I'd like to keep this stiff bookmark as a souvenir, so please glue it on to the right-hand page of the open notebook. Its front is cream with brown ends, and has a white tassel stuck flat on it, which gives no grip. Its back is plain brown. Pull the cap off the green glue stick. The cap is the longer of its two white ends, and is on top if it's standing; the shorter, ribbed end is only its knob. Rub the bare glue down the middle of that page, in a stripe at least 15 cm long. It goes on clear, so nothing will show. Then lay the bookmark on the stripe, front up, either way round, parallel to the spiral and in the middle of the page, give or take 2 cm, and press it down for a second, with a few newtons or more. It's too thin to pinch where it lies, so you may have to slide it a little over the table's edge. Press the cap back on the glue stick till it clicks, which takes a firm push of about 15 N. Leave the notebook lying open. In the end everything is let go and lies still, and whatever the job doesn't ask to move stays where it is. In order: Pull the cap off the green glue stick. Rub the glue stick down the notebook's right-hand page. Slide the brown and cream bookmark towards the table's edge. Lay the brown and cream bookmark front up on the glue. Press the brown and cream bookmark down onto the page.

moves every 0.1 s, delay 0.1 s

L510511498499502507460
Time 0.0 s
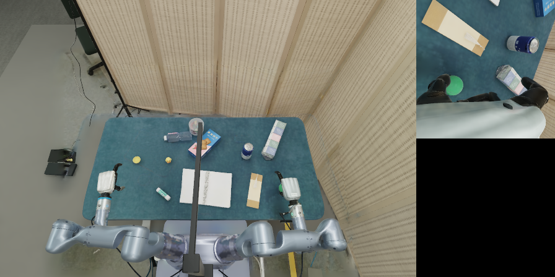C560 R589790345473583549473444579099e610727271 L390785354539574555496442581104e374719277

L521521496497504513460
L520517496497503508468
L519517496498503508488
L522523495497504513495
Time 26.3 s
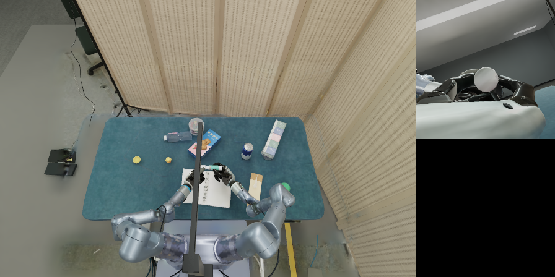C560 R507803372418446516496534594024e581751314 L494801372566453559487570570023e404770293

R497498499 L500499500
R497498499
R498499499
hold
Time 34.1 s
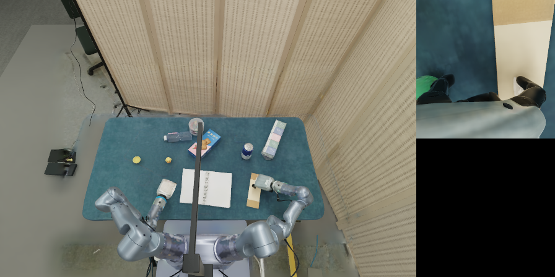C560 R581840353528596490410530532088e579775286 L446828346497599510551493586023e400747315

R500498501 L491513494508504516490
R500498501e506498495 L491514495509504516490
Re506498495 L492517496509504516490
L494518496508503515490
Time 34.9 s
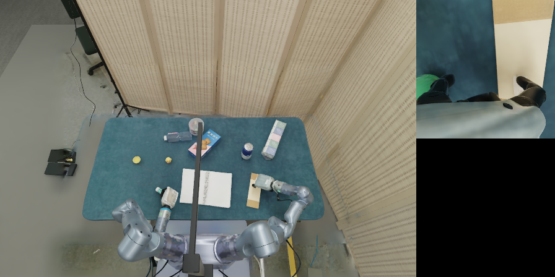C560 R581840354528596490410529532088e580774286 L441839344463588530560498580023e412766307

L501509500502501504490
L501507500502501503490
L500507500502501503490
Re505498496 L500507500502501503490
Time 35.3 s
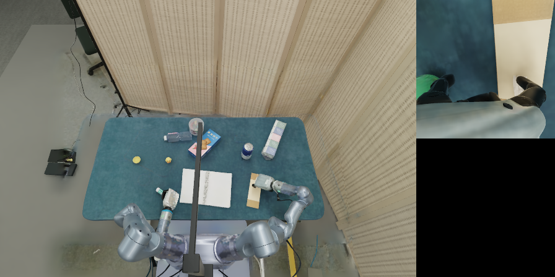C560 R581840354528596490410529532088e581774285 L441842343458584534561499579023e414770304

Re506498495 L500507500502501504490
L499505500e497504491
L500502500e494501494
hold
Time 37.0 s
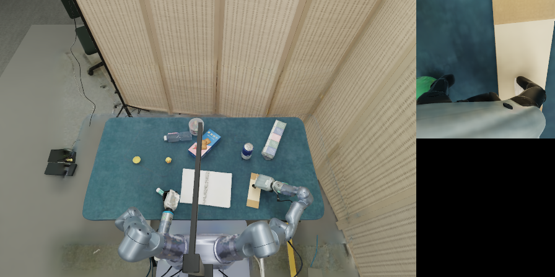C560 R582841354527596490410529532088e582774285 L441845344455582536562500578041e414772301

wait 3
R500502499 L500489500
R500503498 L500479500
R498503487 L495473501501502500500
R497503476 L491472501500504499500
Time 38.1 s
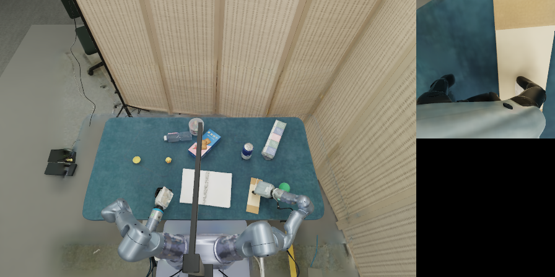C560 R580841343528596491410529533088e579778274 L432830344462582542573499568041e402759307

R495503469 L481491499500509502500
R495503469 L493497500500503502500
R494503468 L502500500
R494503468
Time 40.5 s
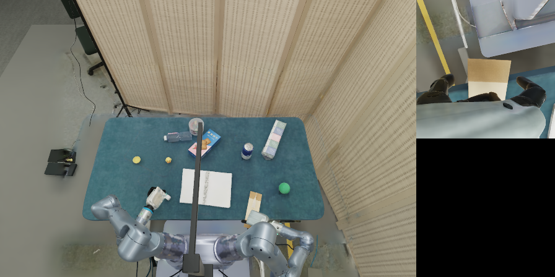C560 R560840305500600500403500523088e577772241 L426827344465582546580500560041e396751308

hold
hold
R499505500500501500500
R498510499500502500500
R496511499
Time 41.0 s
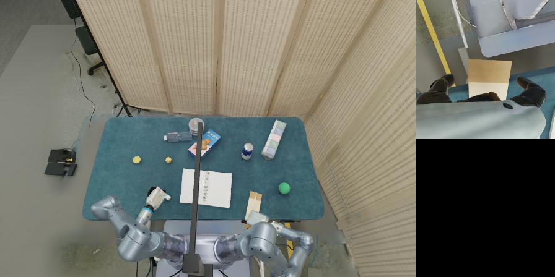C560 R560841304500600500403500524088e577772241 L426827344465582546580500560041e396751308

R497509499500502500500
R497507499e503496497
R498507499e505495496
R499507499500502501500
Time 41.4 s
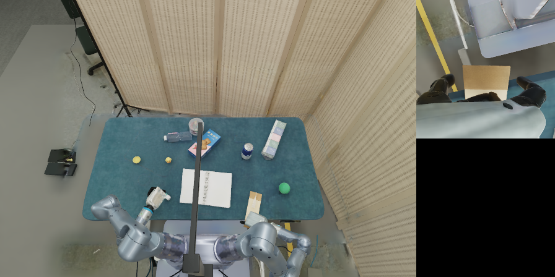C560 R559845304500600500403500526088e576773241 L426827344466582546580500560041e396751308

R498507499
R497503500
hold
hold
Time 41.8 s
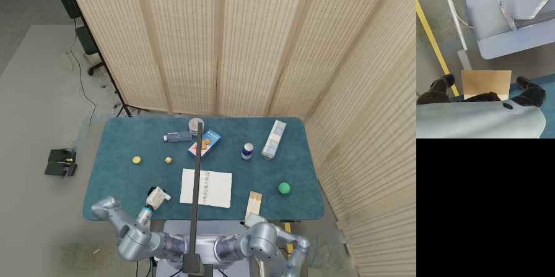C560 R558847303500600500404500527088e577772241 L426827344466582546580500560041e396751308

hold
R499500501500500500465
R500500501500500500465
R500500500500500500484
R500500500500500500492
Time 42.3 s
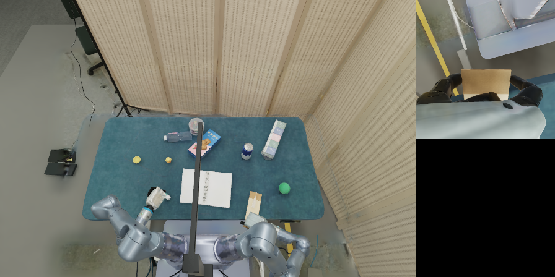C560 R558847304500600500404500528068e577772240 L426827344466582546580500560041e396751308

R500500500500500500492
R500500500500500500492
R499487500
R499474501499498500490
R489475508500497499490
R479483516500497499490
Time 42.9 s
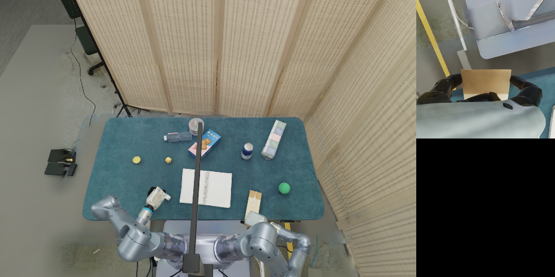C560 R557841305500600499403500526068e577771239 L426827344466582546580500560041e396751308

R481491513e505496500
R480497514500497500490e508497504
R475499517
R471499521500497500490
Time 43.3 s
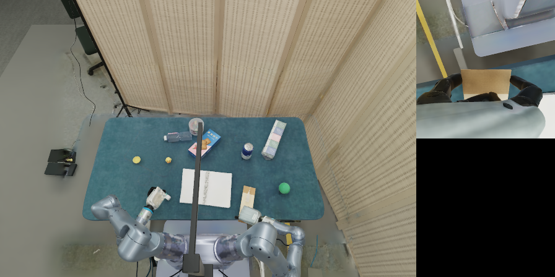C560 R548837310500600498403500523068e578771239 L426827344466582546580500560041e396751308

R471500521500497500490
R470500521501497500490e506503515
R470500520501497500490e509501515
R472500519500497500490
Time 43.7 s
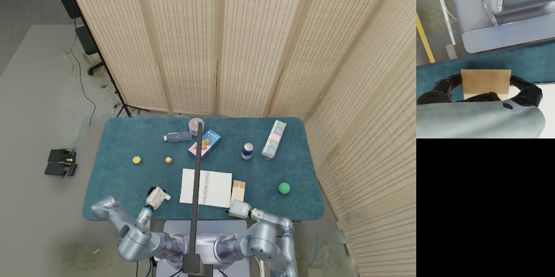C560 R536837319499600498402500519068e578773245 L426827344466582546580500560042e396751308

R471500521
R470499521500497500490
R472500519500497500490e508502526
R475501517500497500490e511499525
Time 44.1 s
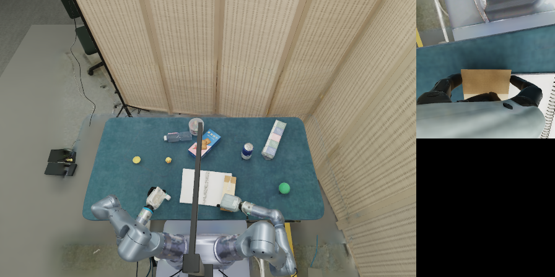C560 R525837327499600497401500516068e579776253 L426827344466582546580500560042e396751308

R480501514
R483500512500498500490
R488501509
R492505506e507497512
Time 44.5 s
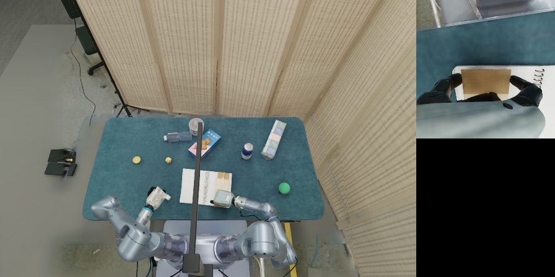C560 R517838332499600496401500514068e581776260 L426827344466582546580500560042e396751308

R495507504e508496511
R497507502500499500490
R496506502
R495505502
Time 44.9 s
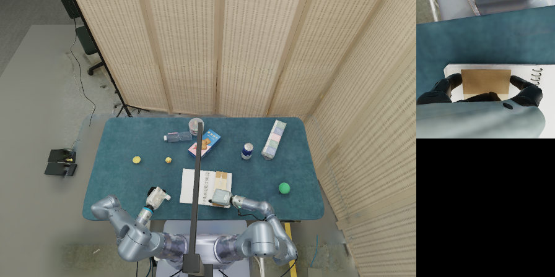C560 R515840334500600497401500513068e583776265 L426827344466582546580500560042e396751308

R495505503e504497510
R496505503500499500490e506496511
R499504502
hold
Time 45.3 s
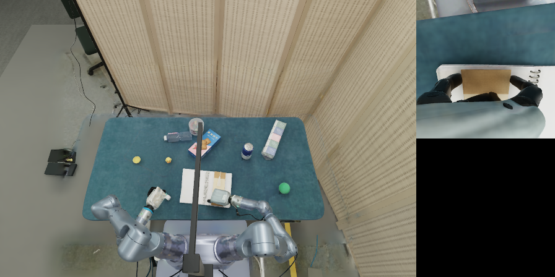C560 R513843335499600497401500512068e583775267 L426827344466582546580500560042e396751308

hold
hold
hold
R499499500500500500524
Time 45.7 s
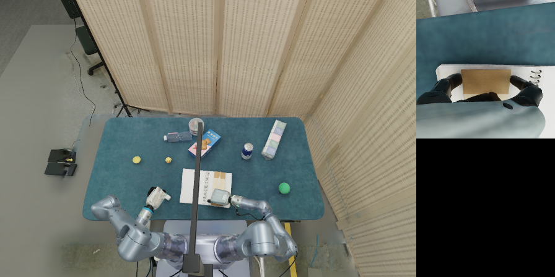C560 R513843335500600497401500512068e583775268 L426827344466582546580500560042e396751308

R500500500500500500524
R500500500500500500514
hold
hold
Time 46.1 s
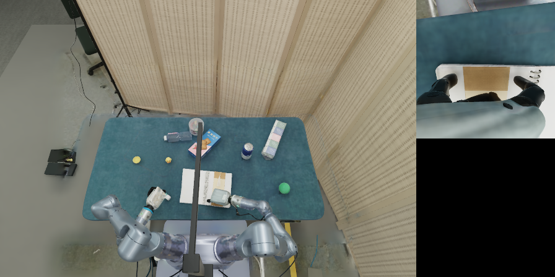C560 R513843335500600497401500511082e584775268 L426827344466582546580500560042e396751308

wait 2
R503489505500500496500
R507479511500500492500
R515484523502498489500
R520494529502498488500
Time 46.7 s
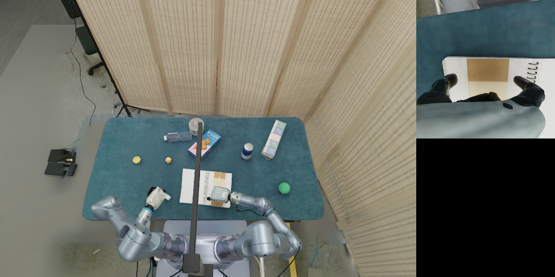C560 R515838337505600495401506512082e588771272 L426827344466582546580500560042e396751308

R520496531502499490500
R518497529502499491500
R516500524501500492500
R513501519501500493500
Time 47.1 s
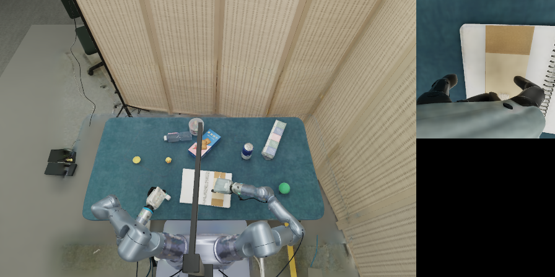C560 R522836349519598496402519511082e591766284 L426827344466582546580500560042e396751308

R510501515500500495500
R508500512500499496500
R505504507500500496500
R503507503
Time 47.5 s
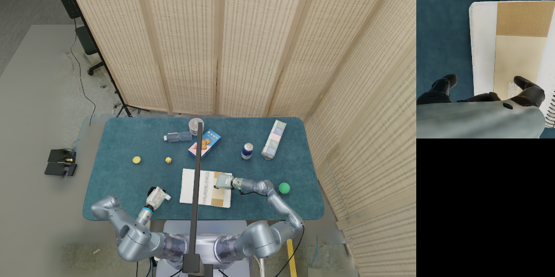C560 R526836354526597497404526511082e591763290 L426827344466582546580500560042e396751308

R503508501500499498500
R502508501500500498500
R500506500
R501506500
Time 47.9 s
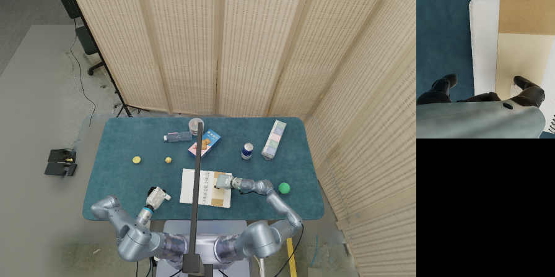C560 R527839355528596496405528511082e590764291 L426827344466582546580500560042e396751308

R501506499
R501504498
R502503498
R502503498
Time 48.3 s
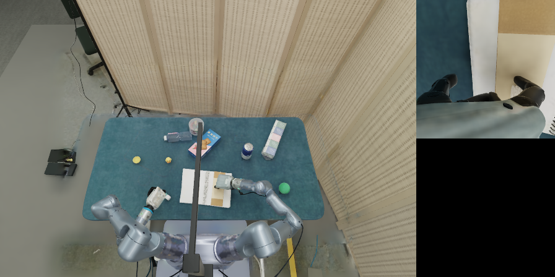C560 R526840355528596497405528511082e590764291 L426827344466582546580500560042e396751308

R502503498
R502503498
R502503498
R502503498
R502503498
R502503498
R502503498
R502503498
R502503498
R502503498
R502503498
R502503498
R502503498
R502503498
R502503498
R502503498
R502503498
R504490498
R506477497
R520469497
R534470495
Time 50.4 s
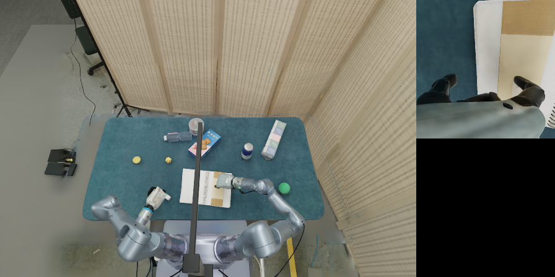C560 R528834354528596497405528511082e593761290 L426827344466582546580500560042e396751308

R545471493
R547471492
R548471491
R547471490
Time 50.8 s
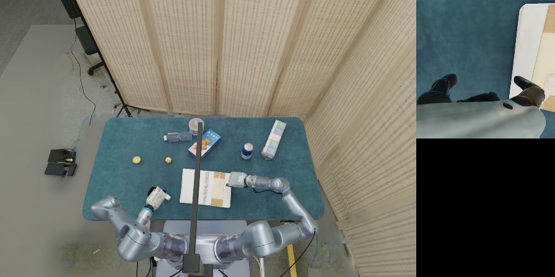C560 R545822352529596497405529511082e601753284 L426827344466582546580500560042e396751308

R529483494
R510495497
hold
hold
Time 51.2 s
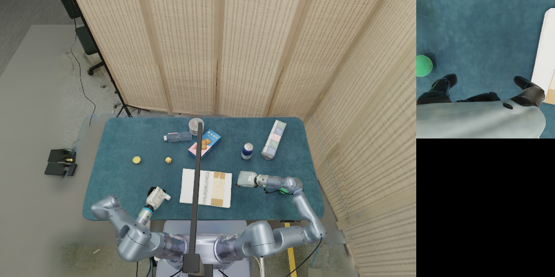C560 R554816350529596497405529511082e604748279 L426827344466582546580500560042e396751308

hold
hold
hold
hold
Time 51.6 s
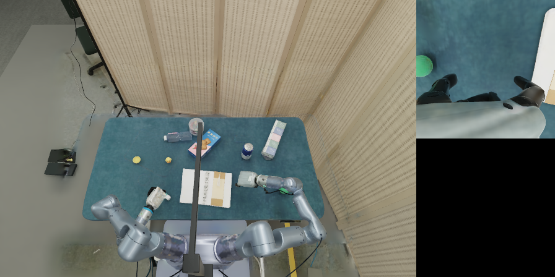C560 R554816350529596497405529511082e604748279 L426827344466582546580500560042e396751308

hold
hold
hold
hold
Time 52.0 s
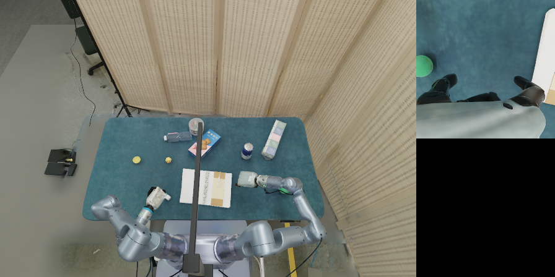C560 R554816350529596497405529511082e604748279 L426827344466582546580500560042e396751308

hold
hold
hold
hold
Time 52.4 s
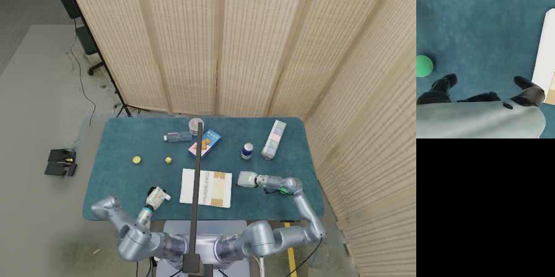C560 R554816350529596497405529511082e604748279 L426827344466582546580500560042e396751308

done
